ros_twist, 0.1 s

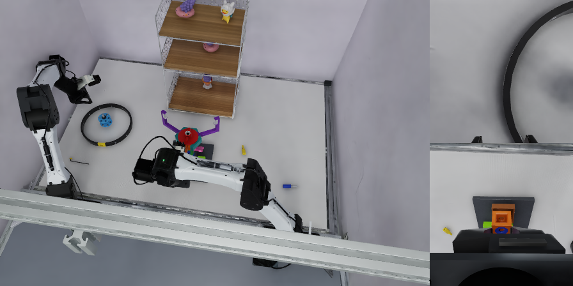R 107 7 181, 47 -2 -88, -2 100 -4, 22. L 455 485 80, 26 -33 -91, -80 -60 -1, 30. Camera -390 -180 1202, 53 7 -84, 15 -99 1

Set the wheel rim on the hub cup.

right_twist: {linear: {x: 0.000, y: 0.000, z: 0.000}, angular: {x: 0.00, y: 0.00, z: 0.00}}
right_gripper: {position: 0.000}
left_twist: {linear: {x: 0.010, y: -0.016, z: -0.074}, angular: {x: 0.00, y: 0.03, z: 0.00}}
left_gripper: {position: 0.030}
